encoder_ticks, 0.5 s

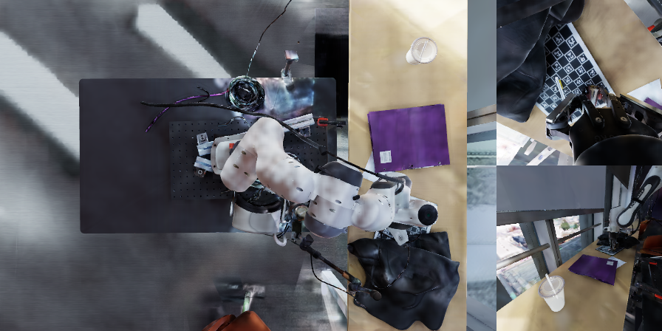R joints -34 36 15 -117 -21 151 -42, 557 -184 31, -1 -1 -100, -62 78 0, 37. Camera -12 -57 2005, 0 1 -100, 100 2 0
1659,2457,2219,722,1810,3761,1567,37

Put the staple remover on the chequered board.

1659,2470,2222,740,1819,3757,1553,0
